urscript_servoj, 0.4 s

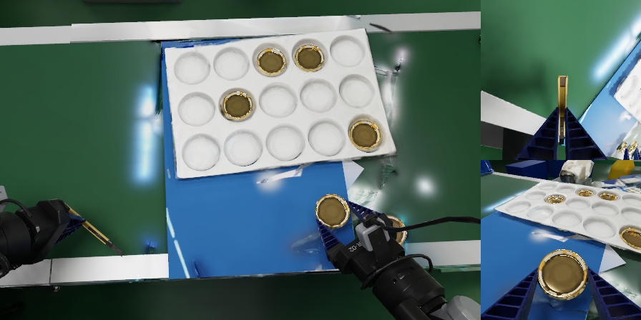R joints 17 -53 27 -112 13 -1 -47, 316 -201 60, 76 49 -43, 54 -84 0, 65. L joints -5 87 -35 -123 62 33 -2, 296 275 81, 36 -29 -89, 66 -60 46, 10. Camera 163 -17 879, 30 -1 -95, 0 -100 1
servoj([0.3028, -0.9222, 0.4747, -1.9613, 0.2199, -0.0111, -0.8210]) # right
rq_move(94) # right
servoj([-0.0953, 1.5221, -0.6167, -2.1515, 1.0873, 0.5694, -0.0380]) # left
rq_move(231) # left

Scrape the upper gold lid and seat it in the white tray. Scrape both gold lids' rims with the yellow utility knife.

servoj([0.0337, -0.8916, 0.7148, -1.9678, 0.2000, 0.1533, -0.8285]) # right
rq_move(196) # right
servoj([-0.0702, 1.4642, -0.6714, -2.1397, 0.9981, 0.2340, 0.3678]) # left
rq_move(255) # left
